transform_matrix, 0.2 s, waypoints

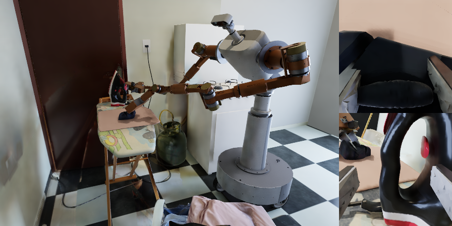R 591 -556 105, 55 83 0, 81 -53 26, 50. L 660 -240 34, 54 -52 -66, -68 -73 1, 34. Camera 849 1082 507, -32 -88 -34, -94 35 0
right matrix: -0.212 0.806 0.553 0.591 0.142 -0.534 0.834 -0.556 0.967 0.256 -0.001 0.105; gripper: 0.050
left matrix: 0.484 -0.685 0.545 0.660 -0.443 -0.729 -0.523 -0.240 0.755 0.012 -0.656 0.034; gripper: 0.034

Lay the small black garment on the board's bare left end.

right matrix: -0.218 0.810 0.545 0.590 0.140 -0.526 0.839 -0.554 0.966 0.259 0.001 0.103; gripper: 0.049
left matrix: 0.487 -0.684 0.543 0.658 -0.447 -0.730 -0.518 -0.236 0.750 0.009 -0.661 0.049; gripper: 0.000
